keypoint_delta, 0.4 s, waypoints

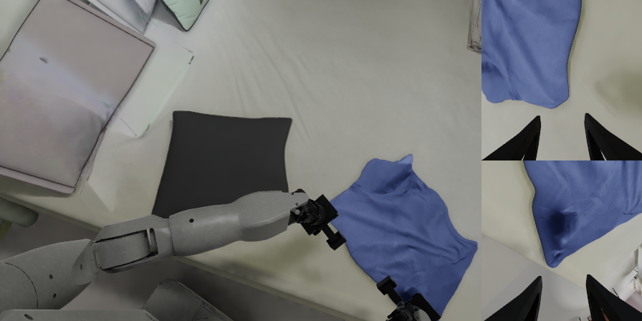R 467 986 -5, 50 86 13, 70 -49 53, 45. L 255 994 248, 51 86 6, -71 46 -53, 44. Base. Camera 1109, 0 91 41, 100 0 0

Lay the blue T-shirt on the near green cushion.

R510514495493503483504503485 L531520498488505498498504500 B500500500
